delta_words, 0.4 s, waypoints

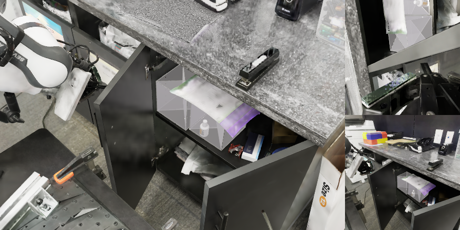R -199 726 787, 61 61 51, -47 79 -39, 0. Camera 1052, 0 73 68, 100 0 0

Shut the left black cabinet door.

R right 21 near 14 cw 1 tipright 1 open 1
